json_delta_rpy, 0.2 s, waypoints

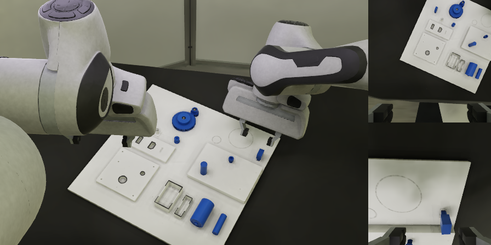R 540 -56 58, -43 16 -89, -37 -93 2, 53. L 329 251 302, -1 -1 -100, 1 -100 1, 78. Camera -125 64 955, 61 5 -79, 9 -100 0

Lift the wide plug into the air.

{"right": {"position": {"x": -15.6, "y": -12.8, "z": 6.9}, "rotation": {"roll": 1.5, "pitch": 1.9, "yaw": 1.0}, "grip": 0.71}}
